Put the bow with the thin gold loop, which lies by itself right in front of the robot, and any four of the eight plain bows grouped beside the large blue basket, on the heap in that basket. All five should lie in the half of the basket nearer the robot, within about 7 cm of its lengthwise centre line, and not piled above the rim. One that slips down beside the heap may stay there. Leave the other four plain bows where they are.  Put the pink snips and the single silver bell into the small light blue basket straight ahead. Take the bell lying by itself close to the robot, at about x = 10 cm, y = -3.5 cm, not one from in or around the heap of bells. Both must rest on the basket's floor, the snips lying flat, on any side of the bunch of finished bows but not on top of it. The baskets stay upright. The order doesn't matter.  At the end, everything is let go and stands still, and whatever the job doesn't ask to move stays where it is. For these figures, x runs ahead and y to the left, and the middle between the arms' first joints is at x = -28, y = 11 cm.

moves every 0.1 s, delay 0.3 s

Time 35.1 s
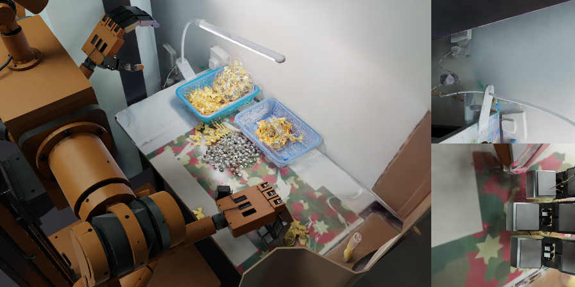C550 R533756392502600490412506547014e438714297 L430721551546582534502461592121e351713447

R499498501
hold
hold
hold
R501494503
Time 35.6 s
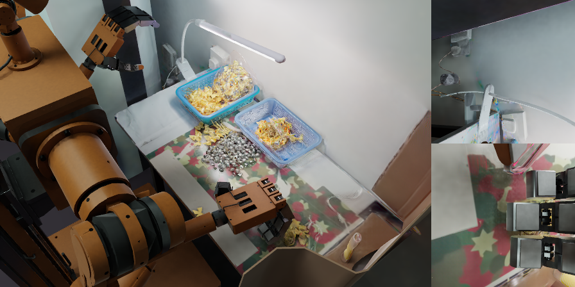C550 R533752393502600490412506547014e436713298 L430721551546582534502461592121e351713447

R503489505
R503487506
R503488507
R503488507
R502487507
R502490505
R502490506
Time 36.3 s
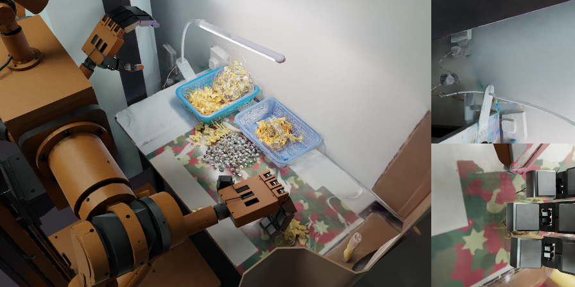C550 R534747395502599490412506547014e434713302 L430721551546582534502461592121e351713447

R503488506
R503487507
R503488507
R502487507e488497517
R502487507e488496517
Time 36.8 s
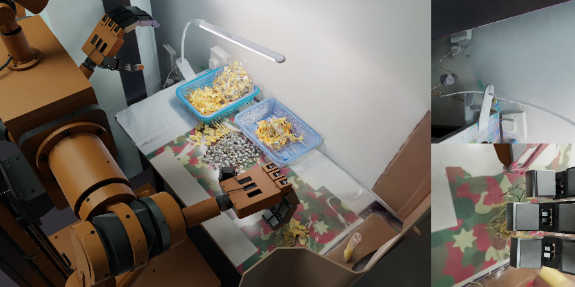C550 R536740398502599490412506547014e430713308 L430721551546582534502461592121e351713447

R502490506
R502491506
R503488506
R503487507
R503487507e508505504
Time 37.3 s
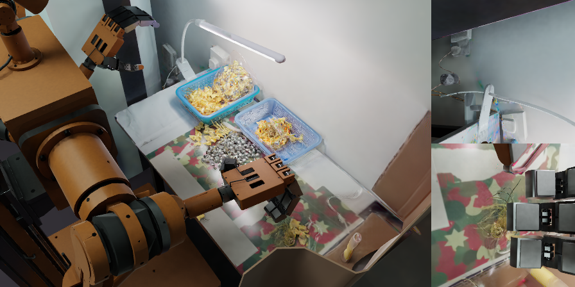C550 R537736401501599490412506547014e427713314 L430721551546582534502461592121e351713447

R503487507e512506501
R503487507
R502490506
R501495503
hold
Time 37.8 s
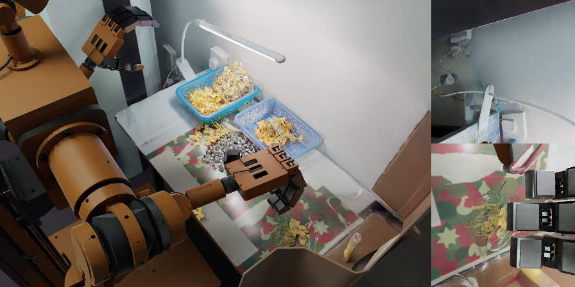C550 R539729404502599490412506547014e429714318 L430721551546582534502461592121e351713447

hold
hold
R501502503e504502502
R504509512498500501500e512506511
R508516525495501502500e522510524
R511517536493502502500e531511536
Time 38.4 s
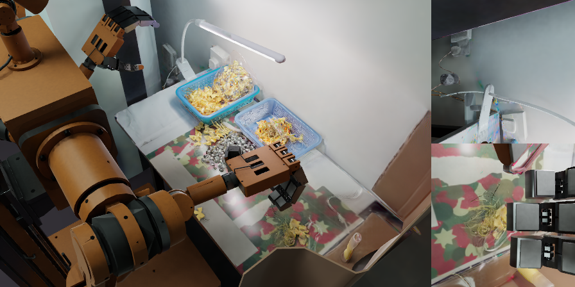C550 R539728405501600491412505547014e433715321 L430721551546582534502461592121e351713447

R514514543491502501500e537510544
R516508546489502499500e542506548
R518500546488503497500e544501550
R519491541487503495500e544495549
R520483533487504493500e540491544
